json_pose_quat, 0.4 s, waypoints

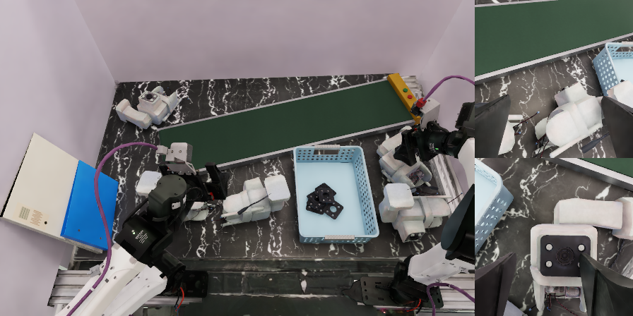R 369 -348 137, 60 45 -66, 58 -81 -3, 65. L 223 195 231, 92 -27 -28, -18 -93 31, 92. Camera -182 65 968, 52 7 -85, 5 -100 -5
{"right": {"position": [0.369, -0.348, 0.137], "rotation": [0.138, -0.868, -0.273, -0.390], "gripper": 0.065}, "left": {"position": [0.223, 0.195, 0.231], "rotation": [0.181, 0.801, 0.018, 0.571], "gripper": 0.092}}

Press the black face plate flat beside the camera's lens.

{"right": {"position": [0.369, -0.347, 0.145], "rotation": [0.131, -0.863, -0.276, -0.401]}, "left": {"position": [0.223, 0.195, 0.232]}}
